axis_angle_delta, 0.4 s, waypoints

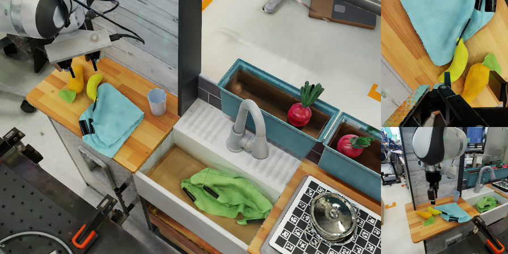R 587 207 106, 0 0 -100, -86 50 0, 51. Camera 235 -401 876, 42 32 -85, 60 -80 0

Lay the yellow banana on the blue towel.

position: -0.6 -0.8 -5.4; rotation: 0.92 -0.09 0.37 0.3; gripper: 4.1
